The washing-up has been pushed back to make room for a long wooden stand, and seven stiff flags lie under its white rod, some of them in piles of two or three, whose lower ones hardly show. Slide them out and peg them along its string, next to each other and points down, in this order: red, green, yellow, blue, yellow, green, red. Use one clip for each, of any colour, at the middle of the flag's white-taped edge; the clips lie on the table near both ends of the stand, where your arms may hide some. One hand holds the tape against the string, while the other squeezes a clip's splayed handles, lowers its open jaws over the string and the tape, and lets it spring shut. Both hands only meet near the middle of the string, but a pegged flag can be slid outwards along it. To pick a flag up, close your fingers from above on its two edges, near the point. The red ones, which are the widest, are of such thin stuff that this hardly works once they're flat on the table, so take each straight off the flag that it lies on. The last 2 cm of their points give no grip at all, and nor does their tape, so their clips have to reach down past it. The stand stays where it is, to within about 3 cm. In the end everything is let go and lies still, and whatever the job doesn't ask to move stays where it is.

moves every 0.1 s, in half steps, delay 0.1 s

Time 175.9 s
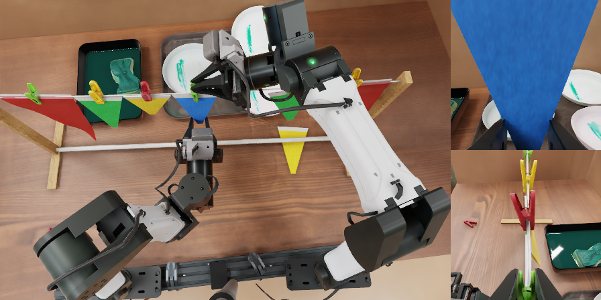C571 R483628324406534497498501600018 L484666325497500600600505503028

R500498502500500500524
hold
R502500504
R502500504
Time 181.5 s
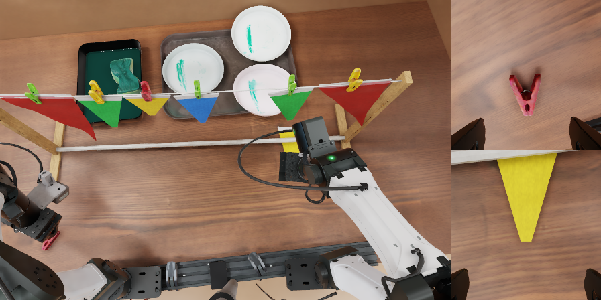C571 R547694303503596527600499492077 L388697267490597477590499457059

hold
hold
hold
hold
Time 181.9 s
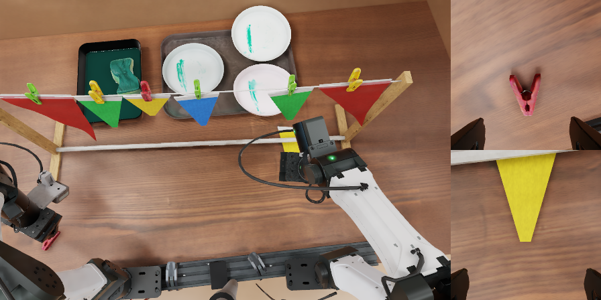C571 R547694303503596527600499492077 L388697267490597477590499457059

hold
hold
hold
hold
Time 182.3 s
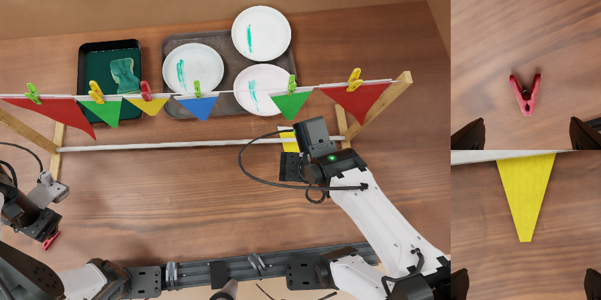C571 R547694303503596527600499492077 L388697267490597477590499457059

hold
hold
hold
hold
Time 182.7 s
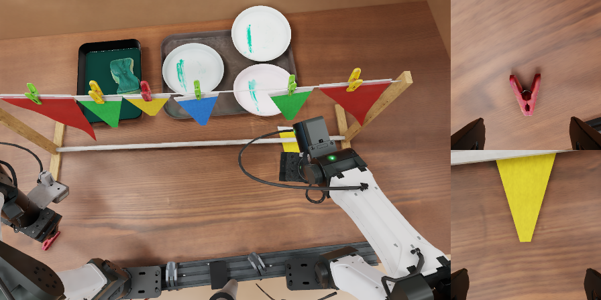C571 R547694303503596527600499492077 L388697267490597477590499457059

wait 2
R500508502498496502500 L500508500498498502500
R502514504494496501500 L500514500494496503500
R507532509484490500500 L498530500485492506500
R508542515478484502500 L494544497479490512500
R509546527474480503500 L494548497478490514500
